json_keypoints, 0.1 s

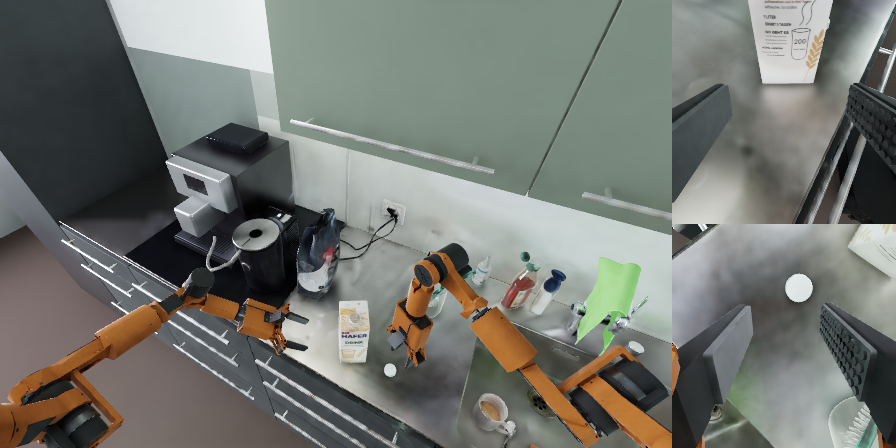R 448 -163 303, 0 1 -100, 85 53 1, 46. L 518 90 275, 3 -82 -57, -100 -4 0, 73. Base. Camera 55 0 1098, 75 1 -66, 1 -100 0
{"right": {"points": [447.9, -163.6, 422.8, 420.6, -180.0, 302.6, 476.2, -145.4, 303.1]}, "left": {"points": [514.7, 188.1, 343.6, 472.0, 88.0, 275.0, 564.5, 91.5, 274.8]}, "base": [0.0, 0.0, 0.000]}

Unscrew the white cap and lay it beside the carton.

{"right": {"points": [447.9, -163.4, 422.7, 420.1, -180.2, 302.5, 476.8, -144.8, 303.0]}, "left": {"points": [515.0, 189.8, 347.1, 472.3, 89.7, 278.5, 564.5, 93.1, 278.3]}}
